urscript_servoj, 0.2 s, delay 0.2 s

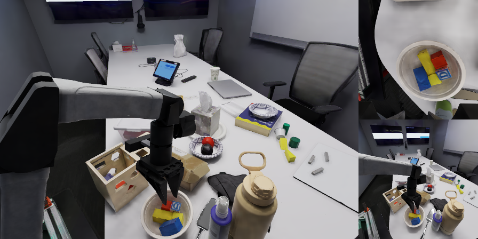R joints -7 114 93 -83 6 -98, 316 -102 147, -25 -8 -96, 97 1 -25, 36. Camera 135 -328 561, 60 60 -52, 69 -72 -4
servoj([-0.1238, 1.9885, 1.6287, -1.4530, 0.1134, -1.7058])
rq_move(131)

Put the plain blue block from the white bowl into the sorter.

servoj([-0.1518, 2.0271, 1.6744, -1.4824, 0.1663, -1.9530])
rq_move(127)
